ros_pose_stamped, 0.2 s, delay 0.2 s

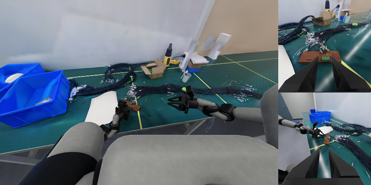R 381 -119 186, 26 94 -22, 96 -26 0, 25. L 437 131 54, 84 -46 -29, -48 -88 0, 37. Base. Camera 63 58 592, 69 0 -72, 0 -100 0
right_pose: {position: {x: 0.3811, y: -0.1195, z: 0.1858}, orientation: {x: -0.619, y: -0.475, z: -0.498, w: 0.378}}
right_gripper: {position: 0.0250}
left_pose: {position: {x: 0.4368, y: 0.1313, z: 0.0539}, orientation: {x: 0.778, y: -0.201, z: 0.577, w: 0.146}}
left_gripper: {position: 0.0366}
base: {forward: 0.0000, left: 0.0000, turn_left: 0.000}

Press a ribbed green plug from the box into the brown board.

right_pose: {position: {x: 0.3811, y: -0.1195, z: 0.1856}, orientation: {x: -0.620, y: -0.475, z: -0.498, w: 0.378}}
right_gripper: {position: 0.0257}
left_pose: {position: {x: 0.4052, y: 0.1493, z: 0.0746}, orientation: {x: 0.782, y: -0.205, z: 0.571, w: 0.143}}
left_gripper: {position: 0.0385}
